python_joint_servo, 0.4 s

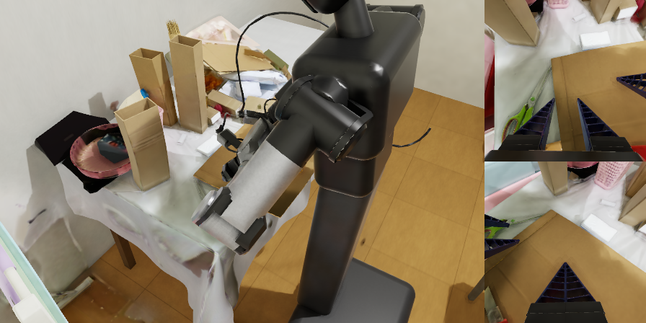R joints 1 -23 37 -132 -7 70 -84, 292 -29 56, 52 42 -74, 63 -78 0, 0. L joints -26 47 -67 -141 -2 89 19, 274 101 70, 58 -14 -80, -24 -97 0, 47. Camera -185 788 928, 37 -61 -70, -86 -52 0
right.servo_j([0.013, -0.396, 0.654, -2.307, -0.126, 1.221, -1.466])
right.gripper.move(0.000)
left.servo_j([-0.452, 0.818, -1.162, -2.467, -0.032, 1.558, 0.340])
left.gripper.move(0.047)

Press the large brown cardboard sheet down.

right.servo_j([0.024, -0.383, 0.673, -2.276, -0.103, 1.189, -1.464])
left.servo_j([-0.423, 0.778, -1.143, -2.449, -0.069, 1.595, 0.333])
left.gripper.move(0.048)
